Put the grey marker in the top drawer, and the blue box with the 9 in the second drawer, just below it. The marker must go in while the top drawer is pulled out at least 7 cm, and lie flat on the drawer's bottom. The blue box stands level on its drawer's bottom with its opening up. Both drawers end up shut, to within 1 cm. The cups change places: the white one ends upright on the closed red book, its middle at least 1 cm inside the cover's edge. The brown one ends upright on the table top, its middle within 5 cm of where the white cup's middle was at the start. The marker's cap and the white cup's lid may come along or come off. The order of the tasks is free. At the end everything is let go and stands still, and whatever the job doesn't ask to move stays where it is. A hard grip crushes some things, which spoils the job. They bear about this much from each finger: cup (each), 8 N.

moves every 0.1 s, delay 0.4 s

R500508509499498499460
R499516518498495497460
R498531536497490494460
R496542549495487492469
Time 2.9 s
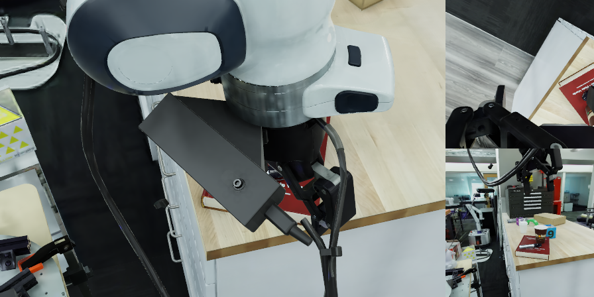C551 R515631335514599501438508578088e386568323

R491549558494485490485
R486551560494484489492
R482548561494484488500
R479546560494485488500
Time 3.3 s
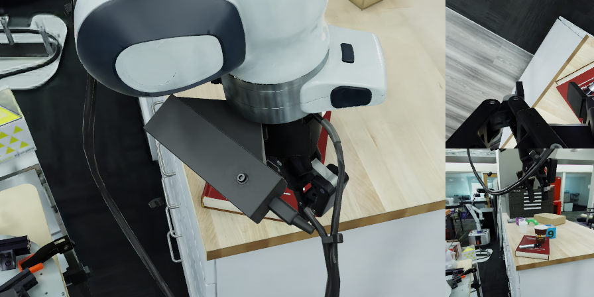C551 R516637342516599501434509574049e386568323

R477542560495486488500
R476541560495486488500
R475539560495486489500
R475539561495487489500
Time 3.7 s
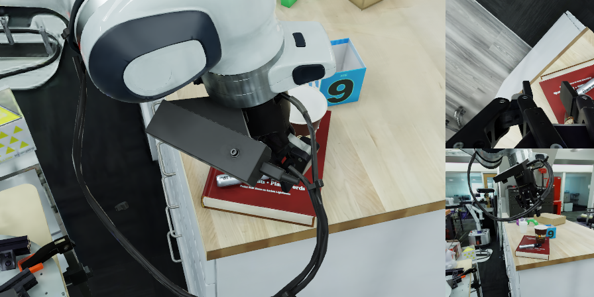C551 R513656364525597499422520559037e386568324

R474538562496488490500
R474539564496488491500
R473538565496488492500
R472537565496489493500
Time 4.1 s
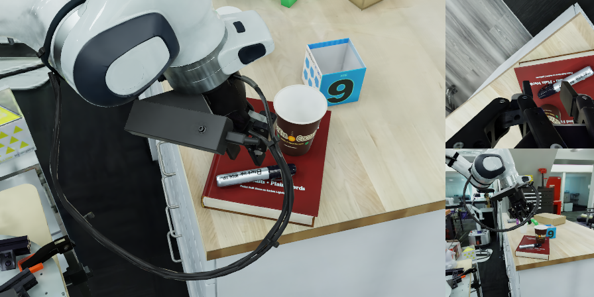C551 R504668384535594500417531546037e387568327

R471537565496489493500
R471537563497489493500
R472536563497489493500
R472536564497489493500
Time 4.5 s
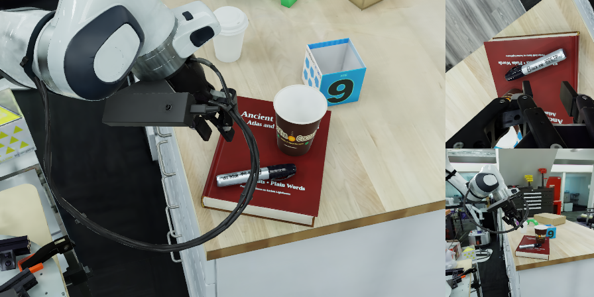C551 R495679401542591501415539535037e389567332

R470536566498489494500
R468538567498489494500
R466539564497489495500
R465540564497489494500
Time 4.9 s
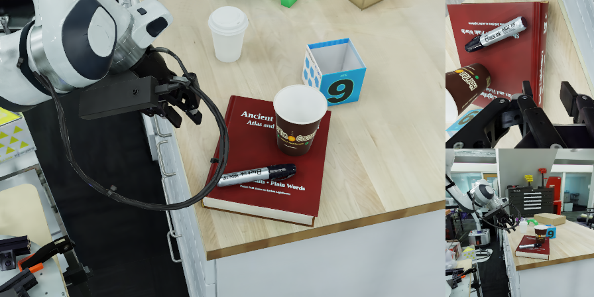C551 R482690419549587502415548522037e395566343

R462542564497488495500
R458545563497488495500
R456549562497488495500
R455552560497488494500
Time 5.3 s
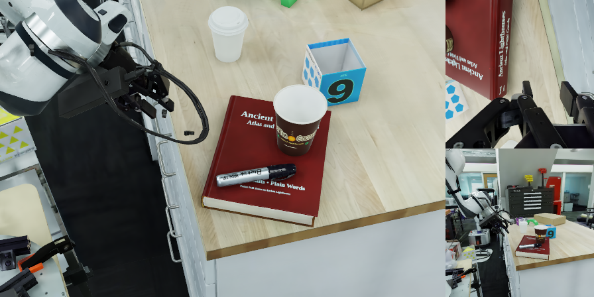C551 R469702435556582506417556509037e408567354

R463555557497489494500
R471558554497490494500
R490555544498492495500
R505552536499495497500
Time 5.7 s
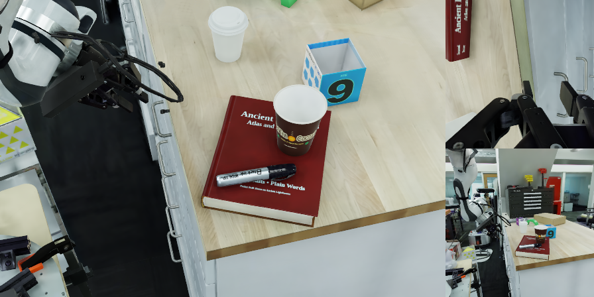C551 R453716452561578511422562494037e429576369

R516540525500498498500
R522528518
R517514512
R511503510502499498500
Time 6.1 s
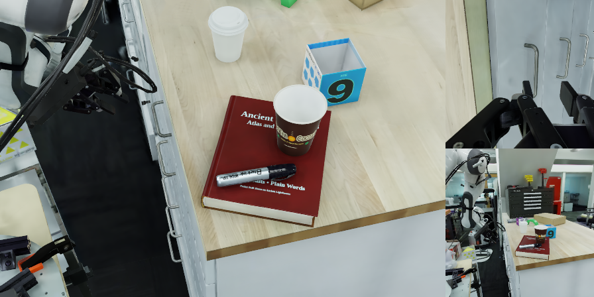C551 R444732464564576515426565483037e438590385

R505497508502499498500
R502495507502499498500
R502495507502499498500
R502495506502499498500
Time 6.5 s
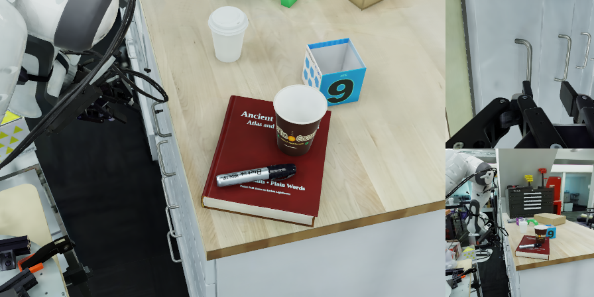C551 R449740467563576514426565483037e443598390

R502496505502499498500
R502497503
R501498501
hold
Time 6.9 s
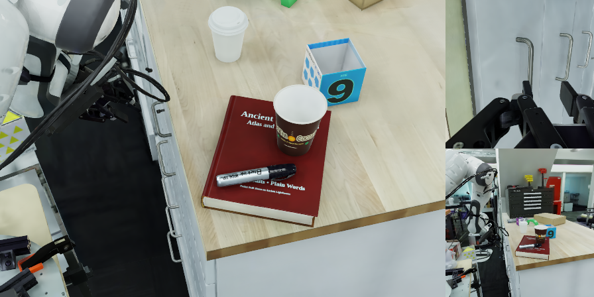C551 R449740468564576515426565483037e443599391

hold
hold
hold
hold
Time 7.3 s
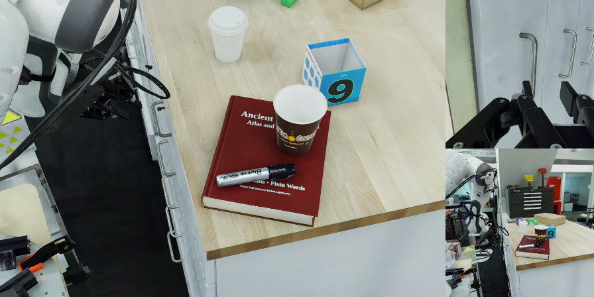C551 R450739469564575516427566484037e443599391

R508507501500500500490
R516515502500500500490
R523524503500500500491
R526532504
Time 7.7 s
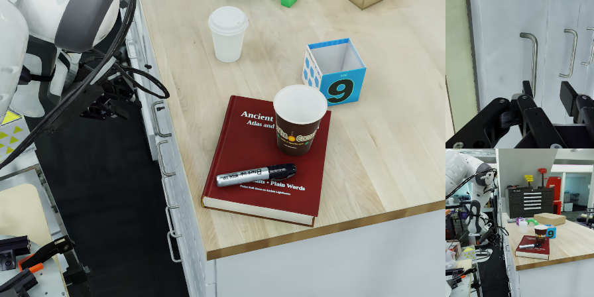C551 R450739469565575516427567484037e443599391

R521533505
R516532506499500503500
R509526507499500504500
R506521507500500503500
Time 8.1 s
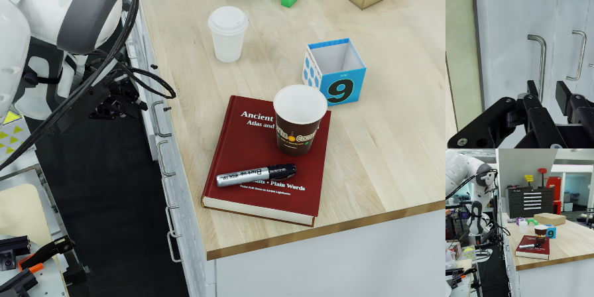C551 R456742469567573517429569484027e444601391

R503516506500499503500
R502513505500499503500
R500511503500499503500
R499509503499499503500
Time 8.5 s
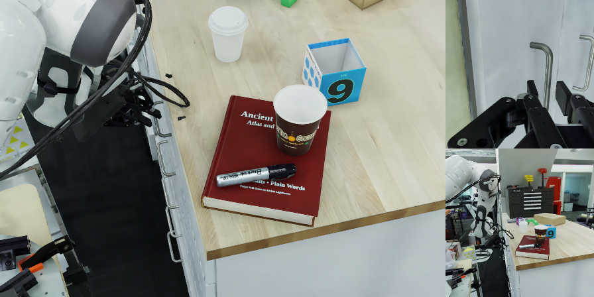C551 R461748470567573516429569485027e447606393

R498508502499499503500
R498508502499499503500
R498508502499499503500
R499508501
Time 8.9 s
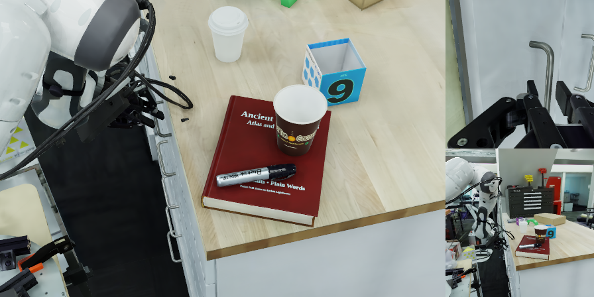C551 R462749471567573516429569485027e448608394

R499506500
R500503500
hold
hold
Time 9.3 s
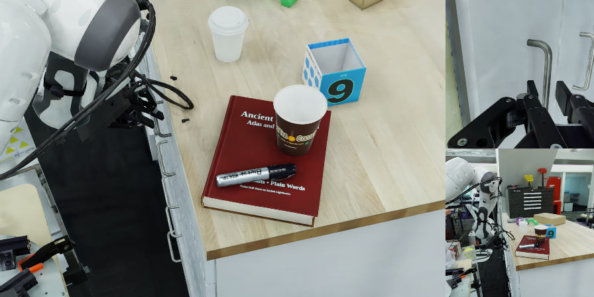C551 R461750471566574516428568485027e448608394

hold
hold
hold
hold
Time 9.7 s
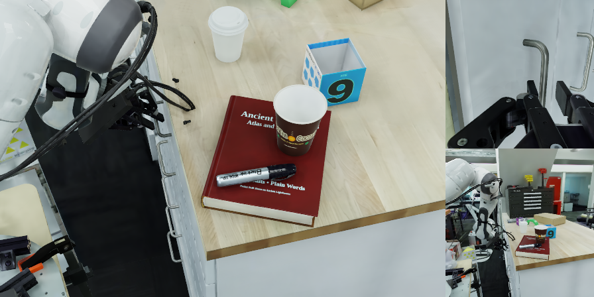C551 R461752472565575516427567484027e448609394

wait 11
R499499499500500500473
R499499499500500500473
R499499499500500500475
R497501499500500501492
R498501499500500500492
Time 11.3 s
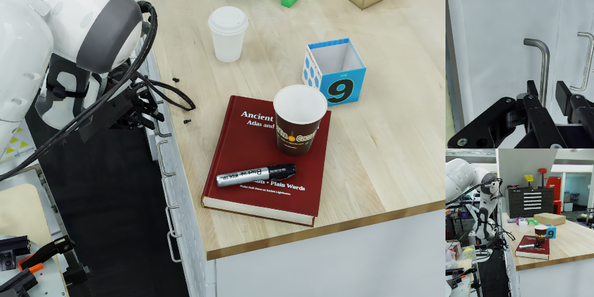C551 R461752472565575516427567483026e448609394

R498501499500500500492
R498501499
R498501499
R498501499
R498501499
R487500496499501502492
R476500494497501504492
R459500490495502508492
R444500487494502510492
R434500485493502512492
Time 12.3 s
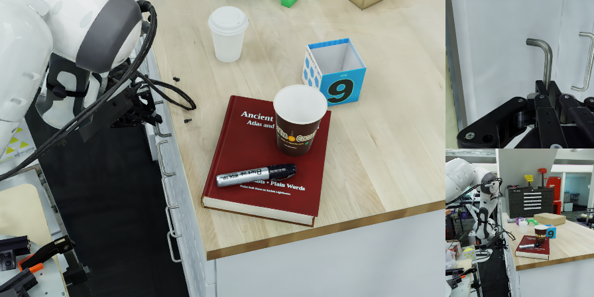C551 R462751472565574516427567484009e448609394

R430501485493502512492
R430501485493502512492
R432501485493502512492
R437501486493502511492
